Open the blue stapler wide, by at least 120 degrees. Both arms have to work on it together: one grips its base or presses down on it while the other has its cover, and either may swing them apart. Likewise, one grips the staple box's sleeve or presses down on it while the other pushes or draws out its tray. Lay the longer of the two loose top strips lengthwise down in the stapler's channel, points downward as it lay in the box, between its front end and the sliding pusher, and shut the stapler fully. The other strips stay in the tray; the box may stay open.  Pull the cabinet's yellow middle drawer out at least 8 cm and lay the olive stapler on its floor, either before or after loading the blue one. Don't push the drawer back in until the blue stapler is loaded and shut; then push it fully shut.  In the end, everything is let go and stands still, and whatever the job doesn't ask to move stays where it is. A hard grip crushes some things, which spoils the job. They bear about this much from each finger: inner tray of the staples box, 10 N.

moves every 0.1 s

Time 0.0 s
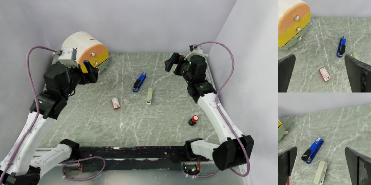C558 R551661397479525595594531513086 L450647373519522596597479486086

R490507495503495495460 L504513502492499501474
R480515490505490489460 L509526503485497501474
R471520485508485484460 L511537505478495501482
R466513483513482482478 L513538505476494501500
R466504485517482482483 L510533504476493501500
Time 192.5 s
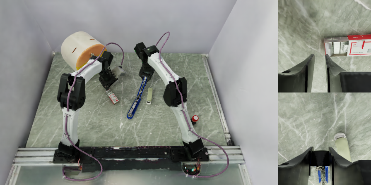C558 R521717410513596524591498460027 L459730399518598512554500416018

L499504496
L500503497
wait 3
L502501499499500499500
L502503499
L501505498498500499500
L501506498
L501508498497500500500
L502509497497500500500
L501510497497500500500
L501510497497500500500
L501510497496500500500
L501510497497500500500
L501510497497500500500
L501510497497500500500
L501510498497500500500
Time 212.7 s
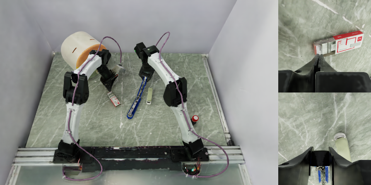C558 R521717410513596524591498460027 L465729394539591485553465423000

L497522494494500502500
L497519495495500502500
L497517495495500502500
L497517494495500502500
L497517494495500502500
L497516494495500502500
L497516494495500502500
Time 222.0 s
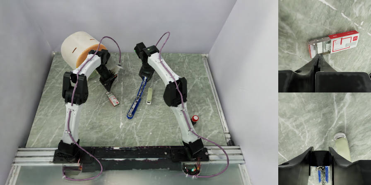C558 R521717410513596524591498460027 L464727393539591485553465423000

L500485502504500499500
L500490501507500502516
L499496500510499505516
L499499500513499507513
L498500504516498510500
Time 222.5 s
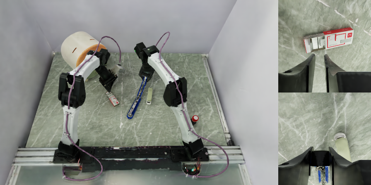C558 R521717410513596524591498460027 L465723390538592492552471420016

L497501510518497511500
L495503512518496512500
L494504513518496512500
L494504513519495512500
L494503513519495512500
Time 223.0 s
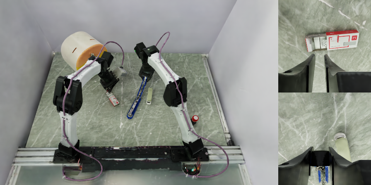C558 R521717410513596524591498460027 L465723389528596508554491416016

L494501514520495512500
L494500515521495511500
L494500515521495511500
L494500515521494511500
L494498517521494511500
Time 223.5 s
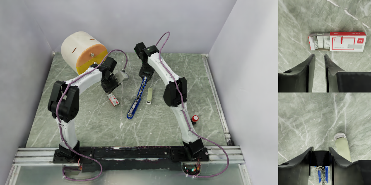C558 R521717410513596524591498460027 L465724389518595526553513416016

L494501517516494509500
L494504516511494507500
L493508515506494505500
L493513510503494505500
L493514507501495505500
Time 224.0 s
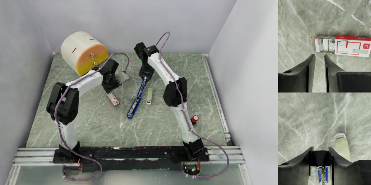C558 R521717410513596524591498460027 L465724391515593534553522418016

L493517506500495505500
L493520505499495505500
L493521505499495505500
L493523504498495506500
L492524503498495506500
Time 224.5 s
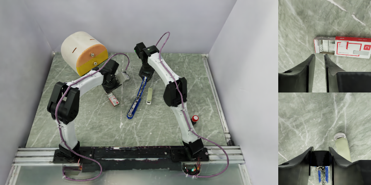C558 R521717410513596524591498460027 L465725391514593534553521418016

L492522504498496506500
L493520504499496505500
L493520504499496505500
L493518504499496505500
L493518504499496505500
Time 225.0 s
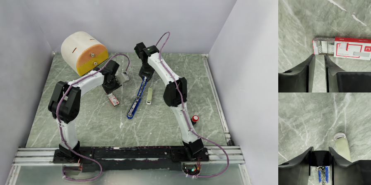C558 R521717410513596524591498460027 L465727391513594532553521418016

L493517504499496505500
L493516504500496505500
L493516504500496505500
L493516504500496505500
L494514503500496504500
